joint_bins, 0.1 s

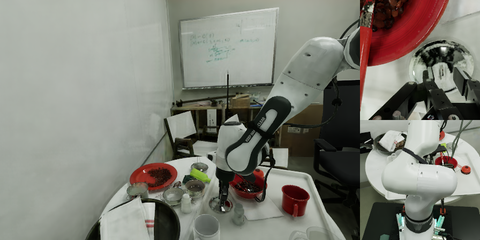R joints -3 49 1 -104 8 158 -33, 650 -30 29, 10 4 -99, -39 92 0, 31. Camera 430 563 563, 54 -80 -27, -83 -55 -6

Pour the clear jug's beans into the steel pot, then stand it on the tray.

128 128 128 128 128 128 128 91
